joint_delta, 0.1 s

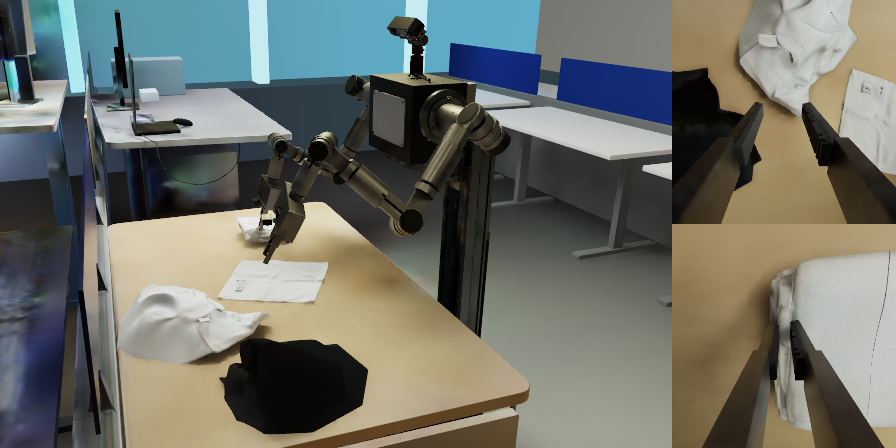R joints 117 -80 -89 -95 5 107 1, 491 -376 71, 25 -8 -96, -6 -100 7, 9. L joints -130 -79 115 -97 -31 102 -21, 652 299 248, 37 -25 -89, -25 -95 16, 33. Torso joints 648. Base. Head 0 50. Camera 1031 1714 862, -35 -87 -34, -93 37 0

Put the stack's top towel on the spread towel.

R519504521471520548489491
